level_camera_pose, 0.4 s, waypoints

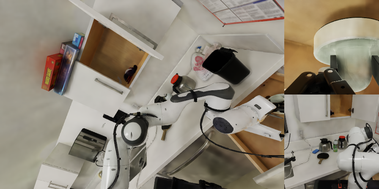R 88 683 448, 57 75 34, -50 -1 87, 46. Camera 599, -40 24 88, 52 86 0
R522671362557575534450499587046

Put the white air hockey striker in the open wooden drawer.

R527681363560572535449500586006
